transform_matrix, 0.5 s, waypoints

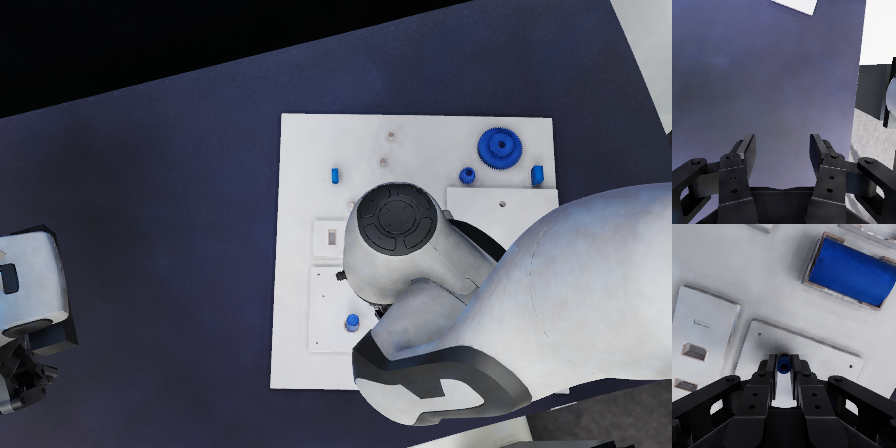R 330 -82 44, 0 1 -100, -100 -4 0, 11. L 326 256 304, -3 -1 -100, -100 -1 3, 44. Camera 166 19 990, 27 -8 -96, -28 -96 0
right matrix: 0.038 -0.999 -0.001 0.330 -0.999 -0.038 0.006 -0.082 -0.006 0.000 -1.000 0.044; gripper: 0.011
left matrix: 0.015 -0.999 -0.030 0.326 -1.000 -0.014 -0.012 0.256 0.011 0.030 -0.999 0.304; gripper: 0.044

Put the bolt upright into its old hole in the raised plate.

right matrix: 0.039 -0.999 -0.001 0.338 -0.999 -0.039 0.006 -0.116 -0.006 0.001 -1.000 0.080; gripper: 0.000
